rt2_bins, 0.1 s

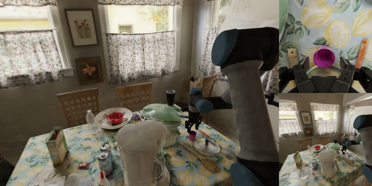R 472 -323 75, 0 1 -100, -33 -95 0, 66. Camera 156 522 693, 64 -68 -36, -74 -67 -6

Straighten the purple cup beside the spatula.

0 128 128 127 128 128 128 56
